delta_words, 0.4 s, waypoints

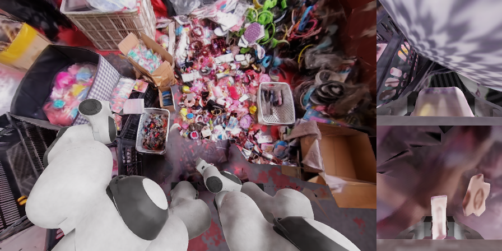R 109 847 -130, 6 99 8, -78 -1 63, 21. L -480 654 137, -41 91 -3, -14 -3 99, 65. Camera 859, -4 98 19, 100 4 0

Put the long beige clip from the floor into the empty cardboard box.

R right 10 up 35 away 7 tipright 1 close 2 L right 12 up 37 away 7 cw 3 close 2
